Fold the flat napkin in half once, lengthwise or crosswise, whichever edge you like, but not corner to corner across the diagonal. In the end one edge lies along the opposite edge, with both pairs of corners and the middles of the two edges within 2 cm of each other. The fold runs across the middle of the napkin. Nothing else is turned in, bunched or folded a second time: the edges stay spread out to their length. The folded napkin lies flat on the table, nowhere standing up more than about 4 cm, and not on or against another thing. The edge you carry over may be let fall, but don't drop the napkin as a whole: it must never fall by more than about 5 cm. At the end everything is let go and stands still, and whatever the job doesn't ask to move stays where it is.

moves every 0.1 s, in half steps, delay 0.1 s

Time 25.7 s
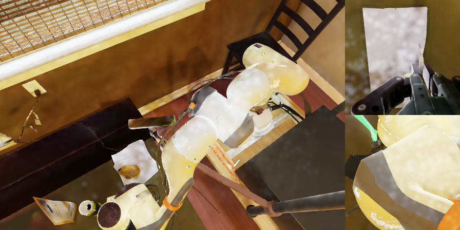C563 R447758243494599491452489413009e536649321

R495496485492500501528
R498488486494500501528
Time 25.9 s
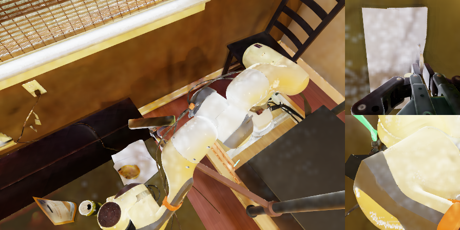C563 R447758243493599490451488413018e536650321

R498484488494500499518
R500468490498500498507
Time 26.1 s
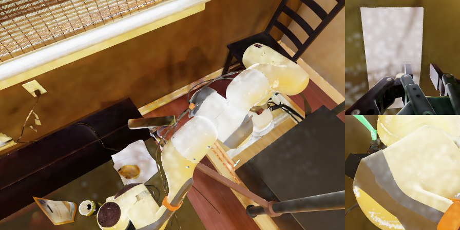C563 R446758242493599490452488413037e536650321

R503450493
R509418503505500493500
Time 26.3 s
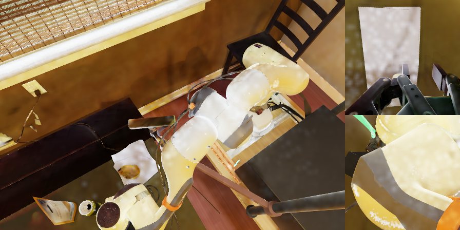C563 R446756241493599489452487413036e536649321

R515388514509500492500
R521368529513500492500
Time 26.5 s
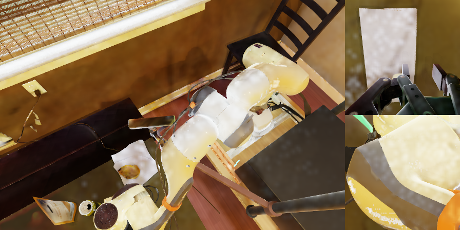C563 R446750241495599491452490413036e536647322

R526362544515500491500
R532378553515500493500
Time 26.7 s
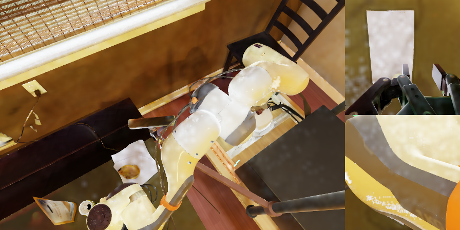C563 R446740243498600493452493413036e536642322

R539398558515500493500
R538428554513500496500
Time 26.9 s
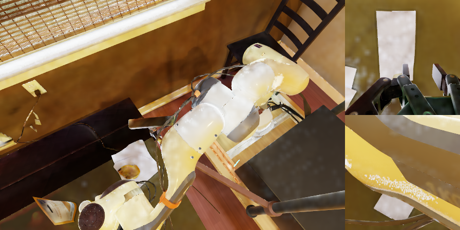C563 R447731245499600496452496413036e537636323

R537448546511500496500
R531470535508500499500
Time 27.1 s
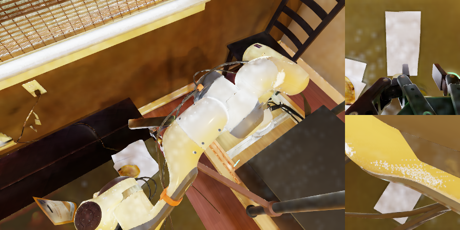C563 R449726248500600498452498412036e538632324

R525486526
R520494521
